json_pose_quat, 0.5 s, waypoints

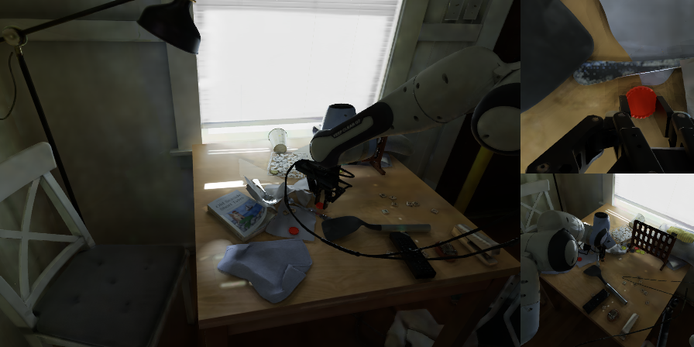R 693 -141 26, 2 0 -100, 100 1 2, 30. Camera 282 607 646, 58 -62 -53, -72 -70 3
{"arm": {"position": [0.693, -0.141, 0.026], "rotation": [0.008, 0.703, 0.712, 0.008], "gripper": 0.030}}

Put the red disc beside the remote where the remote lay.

{"arm": {"position": [0.685, -0.141, 0.048], "rotation": [0.001, 0.703, 0.711, 0.002], "gripper": 0.000}}
